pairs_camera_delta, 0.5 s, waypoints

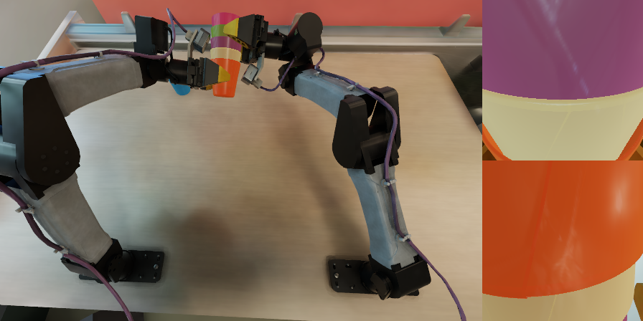R -34 -297 470, -99 -5 -16, 14 24 -96, 93. L -44 -213 496, 98 7 17, 15 26 -96, 66. Camera 559, -1 -41 -91

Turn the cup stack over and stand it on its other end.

R: position x=+0 y=-5 z=+5 rotation rx=-1.5 ry=+0.5 rz=+1.5 | L: position x=+0 y=+0 z=+0 rotation rx=+0.1 ry=+0.1 rz=+0.0 grip=-6
